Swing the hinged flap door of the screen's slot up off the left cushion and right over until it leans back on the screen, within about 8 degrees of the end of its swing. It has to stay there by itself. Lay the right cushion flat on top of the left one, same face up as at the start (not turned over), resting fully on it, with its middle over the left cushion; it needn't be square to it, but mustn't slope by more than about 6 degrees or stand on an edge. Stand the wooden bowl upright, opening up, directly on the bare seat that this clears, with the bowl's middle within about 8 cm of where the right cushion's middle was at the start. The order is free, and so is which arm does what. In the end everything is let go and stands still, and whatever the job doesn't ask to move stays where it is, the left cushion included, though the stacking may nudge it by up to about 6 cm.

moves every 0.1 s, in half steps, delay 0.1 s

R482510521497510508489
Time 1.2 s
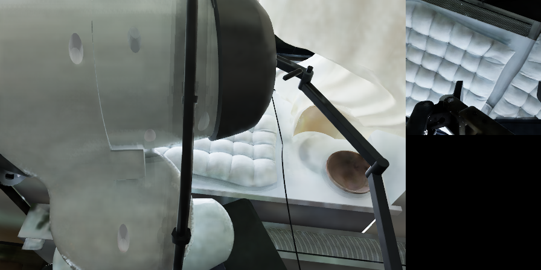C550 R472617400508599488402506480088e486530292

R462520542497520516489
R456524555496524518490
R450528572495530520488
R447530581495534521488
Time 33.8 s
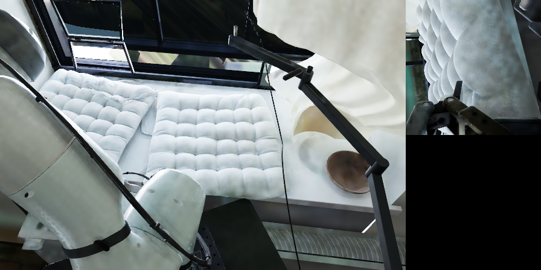C550 R480706377554542573475591466088e426562324

R501492498500502500460
R501488498500502500460
R501488496498502499460
R502484494498502499460
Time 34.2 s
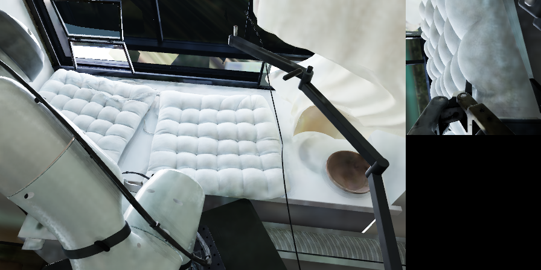C550 R480706377554541574476591467067e426561323

R502476494498502499460
R502460501501502498460
R501442504503502497490
R499428510506502494490
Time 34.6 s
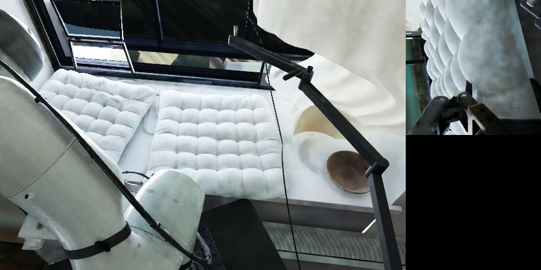C550 R480704377554541574476591467067e427560323

R499418515510502491490
R497410520517502487490
R497404522523502483490
R497408516524504481460
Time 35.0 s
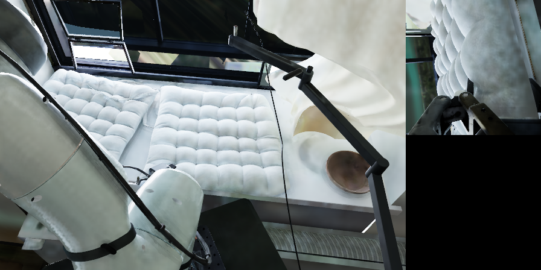C550 R478696381555535576479594472061e429556320

R500414506522504478460
R502426501520504479460
R503438497517502481460
R504444495515502482460
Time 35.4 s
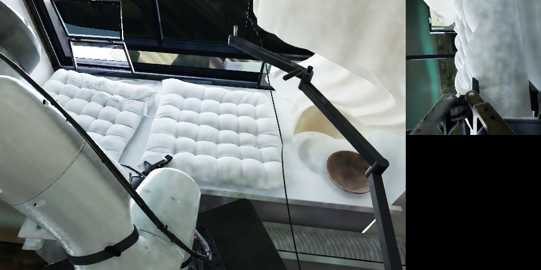C550 R477688382557524579484597482052e429554317

R504446495515502480460
R503444497518502479460
R503442499519502477460
R502440501521502476490
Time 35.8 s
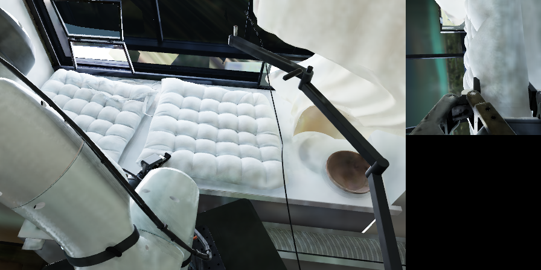C550 R476685382558518580487598487050e428554315

R501438503524502474490
R501434503525502471490
R499432502528502469490
R502440501522502474490
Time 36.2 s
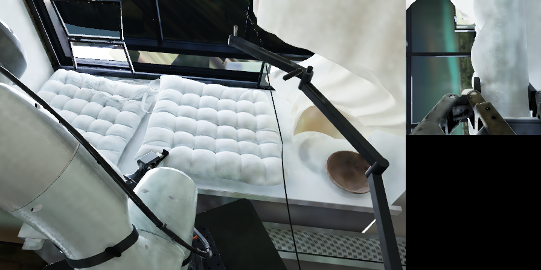C550 R475680383559508581493600495050e426556313

R504450499516504478490
R507460498513504481490
R509462499510504482490
R510462497510504484490
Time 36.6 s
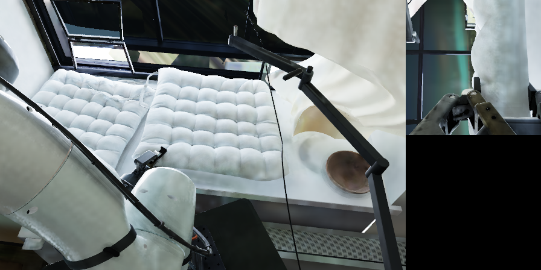C550 R475679383559503581496600499050e424558312

R510462497510504484490
R508466496507504486490
R504474499506502489490
R502484501504500495490
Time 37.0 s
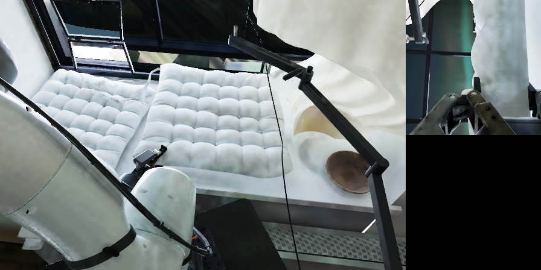C550 R476675382560497580502600502050e424558312

R501492503
hold
hold
hold
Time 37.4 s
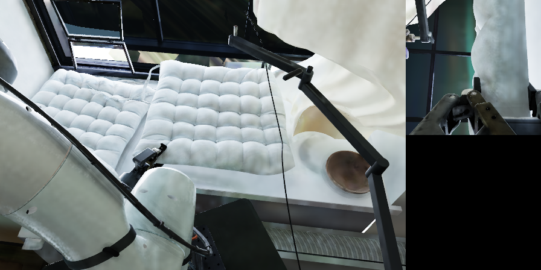C550 R476674383560496580503600503050e423558312

hold
R470500500500496500490
R440500502500494500490
R440498502
R425496502500494500490
R418494499500492500490
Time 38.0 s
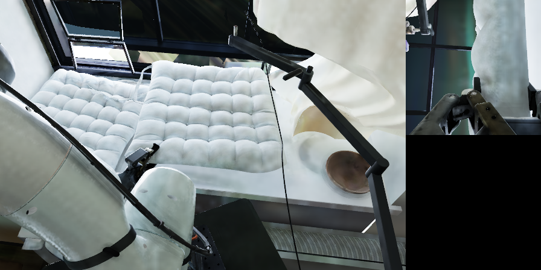C550 R468674383557496582503600503050e423558311

R432494500500494500490
R424494499499492502490
R420494500499492502490
R422492500500494500490
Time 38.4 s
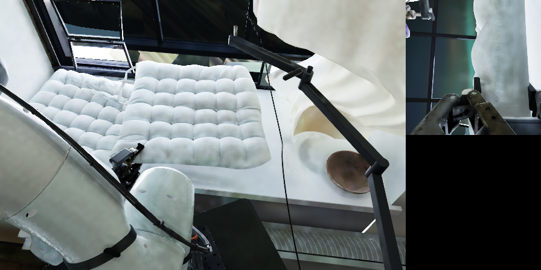C550 R457674383554496584503600503049e422558308

R413492500500492500490
R409492500500492500490
R413494502500492500490
R408494502500492500490
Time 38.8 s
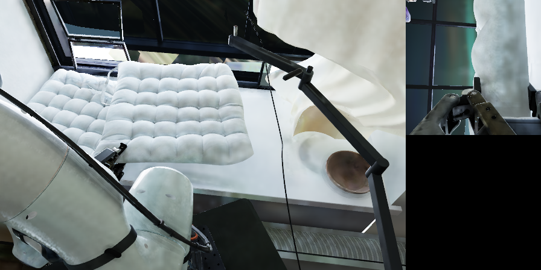C550 R445674383550496586503600503049e422558306

R404496501500492500490
R411498501500492500490
R406500501500490500490
R404500503502490501490
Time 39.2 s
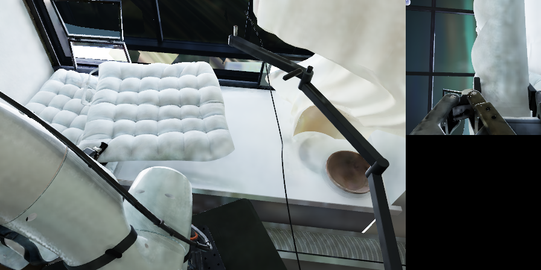C550 R432673384547497588502600502049e421559305

R410500503503490499490
R406502503503490499490
R401502504503490499490
R405502505503490499490
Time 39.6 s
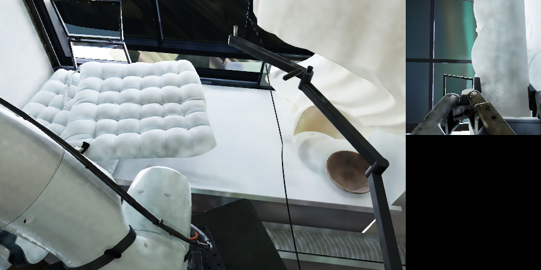C550 R419673384543497590502600502049e419560303

R401502506503490499490
R397502505503488499490
R403502506503488499490
R398502507503488499490
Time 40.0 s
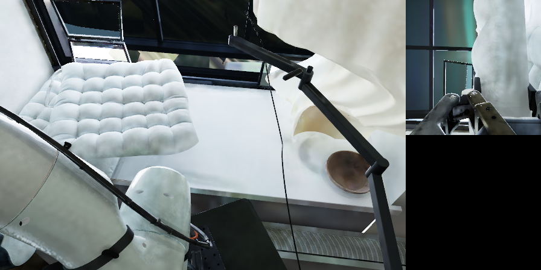C550 R406673384540497592501600502049e417563302

R394502508503486499490
R397502509503486499490
R408518508503486497490
R423528509505488498490
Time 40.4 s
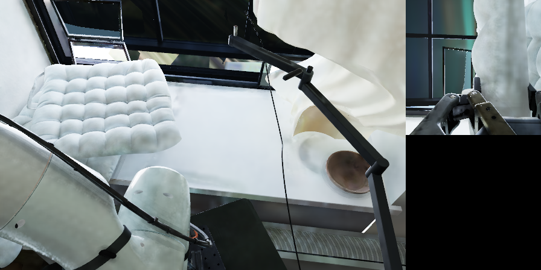C550 R394674384537498593501600501049e415566301

R439532511505488498490
R454534510505490498490
R465532509505490498490
R470528509504492499490
